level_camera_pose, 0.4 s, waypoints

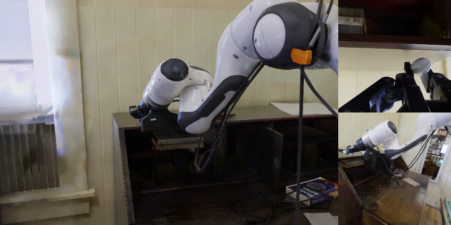R -89 239 1072, -30 54 78, -93 0 -36, 17. Camera 394, 0 20 98, 100 0 0
R478560518470554578407500464017

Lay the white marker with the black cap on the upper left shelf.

R488557498470555578407500465000
